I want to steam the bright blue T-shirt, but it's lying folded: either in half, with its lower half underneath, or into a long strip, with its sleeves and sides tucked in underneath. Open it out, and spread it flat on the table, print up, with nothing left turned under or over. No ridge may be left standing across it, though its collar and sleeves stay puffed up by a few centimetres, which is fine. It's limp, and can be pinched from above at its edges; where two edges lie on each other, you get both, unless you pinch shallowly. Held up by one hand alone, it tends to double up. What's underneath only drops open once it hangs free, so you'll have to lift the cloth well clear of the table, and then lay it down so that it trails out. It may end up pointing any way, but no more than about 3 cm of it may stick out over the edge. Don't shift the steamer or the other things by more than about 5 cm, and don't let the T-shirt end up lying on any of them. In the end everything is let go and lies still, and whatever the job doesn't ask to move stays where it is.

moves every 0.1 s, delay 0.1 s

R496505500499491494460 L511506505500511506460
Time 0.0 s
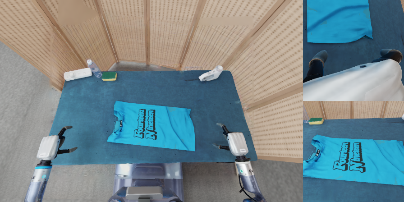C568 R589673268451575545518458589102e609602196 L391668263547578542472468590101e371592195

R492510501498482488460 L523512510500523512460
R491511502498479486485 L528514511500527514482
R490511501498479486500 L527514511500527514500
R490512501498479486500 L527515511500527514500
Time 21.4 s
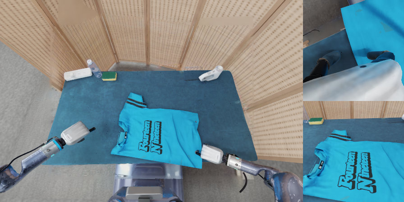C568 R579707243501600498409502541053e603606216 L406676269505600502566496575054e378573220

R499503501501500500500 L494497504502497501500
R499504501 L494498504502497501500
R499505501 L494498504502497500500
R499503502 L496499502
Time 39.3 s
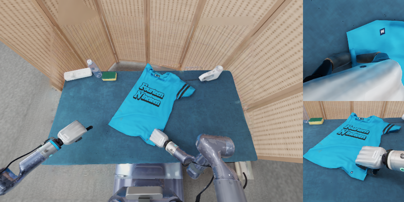C568 R505711266501600500428501569007e551610252 L403676270503600505563494577055e377573219

R475498508500517501497
R476498510500518500497
R477499510499518500497
R478499512499517500497
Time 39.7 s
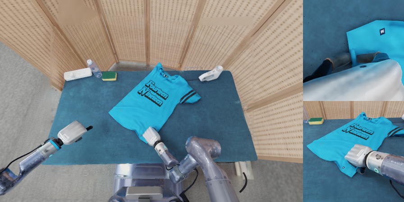C568 R495711269501600498446502584007e542614251 L403676270503600505563494577055e377573219

R479499512499517500497
R479498513499517500497
R479499514498517499497
R479499514497517499497
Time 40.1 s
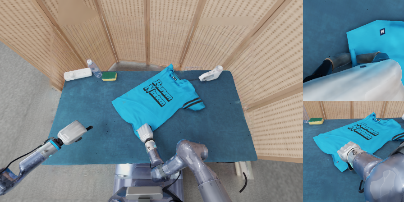C568 R485711274502600496466504594007e533618248 L403676270503600505563494577055e377573219

R478500513497516500497
R480500512496515500497
R483500510496513500497
R486500508497511500497
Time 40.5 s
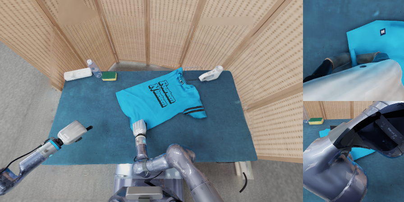C568 R477711280502600491486509599007e523619244 L403676270503600505563494577055e377573219

R493500503498506500497
R495500502498505500497e486492497
R495500505498505500497e483491496
R494499506499505500497
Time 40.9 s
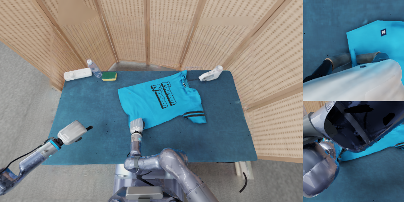C568 R473711281501599488494512599007e517618241 L403676270503600505563494577055e377573219

R496499505499505500497
R495500503498505500497
R495500503498505500497
R495500503499504500497
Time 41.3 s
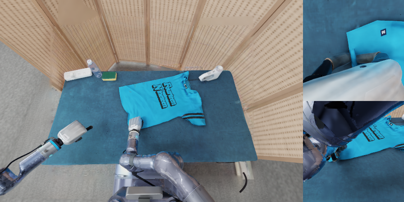C568 R471711283500599487500513599007e513617239 L403676270503600505563494577055e377573219

R498500501499503500497e488493495
hold
R501499501
R501499502
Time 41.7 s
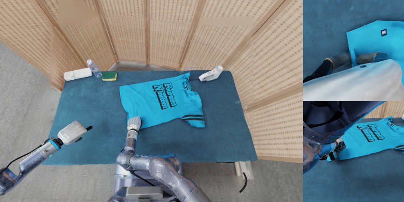C568 R470711283500599486501514599007e510616237 L403676270503600505563494577055e377573219

R502499501
hold
hold
hold
